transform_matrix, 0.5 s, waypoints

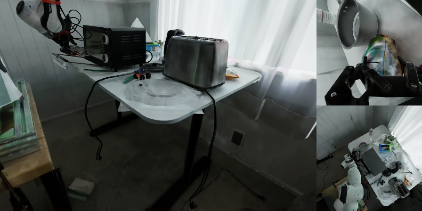R 377 551 60, 67 40 -63, -39 -53 -75, 65. Camera 114 -646 243, 57 67 -48, 77 -63 3
matrix: 0.636 -0.389 0.667 0.377 -0.746 -0.532 0.401 0.551 0.198 -0.752 -0.628 0.060; gripper: 0.065

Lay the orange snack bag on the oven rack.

matrix: 0.627 -0.400 0.668 0.355 -0.754 -0.525 0.394 0.541 0.193 -0.752 -0.631 0.133
